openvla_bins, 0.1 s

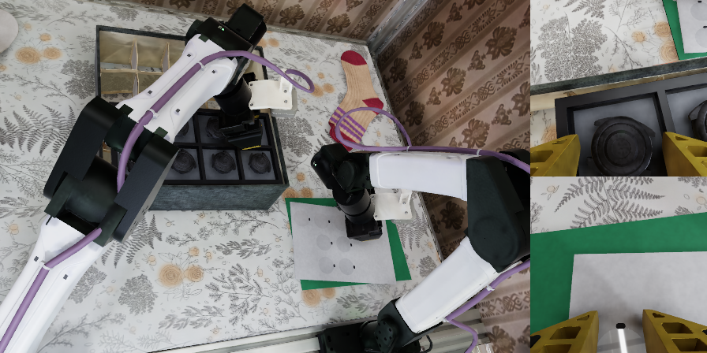R 219 101 905, 39 40 83, 4 89 -45, 26. L -21 -91 788, 31 41 86, 4 90 -44, 48. Camera 723, 38 -43 -82

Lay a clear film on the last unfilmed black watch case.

128 128 128 129 129 128 0 127 128 128 127 127 128 112
